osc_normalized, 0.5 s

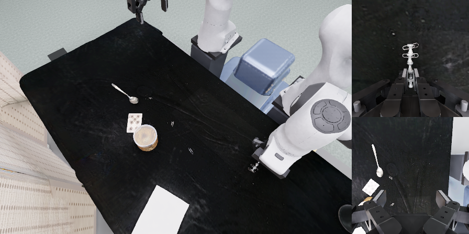R 330 -258 318, 0 0 -100, -100 3 0, 85. L 318 277 54, -1 0 -100, 8 -100 0, 10. Camera 651 206 704, -30 -34 -89, -74 67 0

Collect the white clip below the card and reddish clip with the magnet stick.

[0.000, 0.000, 0.000, 0.000, 0.000, 0.000, -1.00, -0.002, 0.002, 0.002, 0.000, 0.000, 0.000, 1.00]
